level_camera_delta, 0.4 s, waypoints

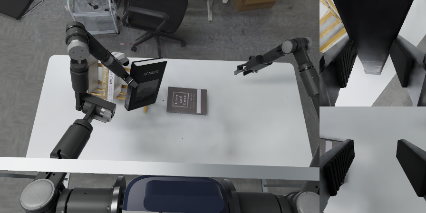R 458 1049 581, -21 96 17, 98 20 6, 48. L -107 831 414, 40 92 -4, 61 -29 -74, 34. Camera 1269, 1 94 34, 100 -1 0

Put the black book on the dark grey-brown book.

R500500500500500500502 L607591528484472470497
